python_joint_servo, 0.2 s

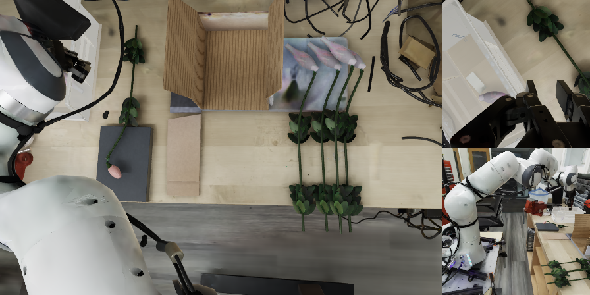R joints 19 55 20 -56 -25 121 -103, 735 404 175, 24 3 -97, -58 -80 -17, 29. Camera 469 -8 865, 12 15 -98, 2 -99 -15
arm.servo_j([0.334, 0.959, 0.354, -0.971, -0.436, 2.119, -1.805])
arm.gripper.move(0.029)

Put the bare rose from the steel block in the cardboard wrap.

arm.servo_j([0.238, 0.944, 0.427, -1.063, -0.436, 2.071, -2.238])
arm.gripper.move(0.028)
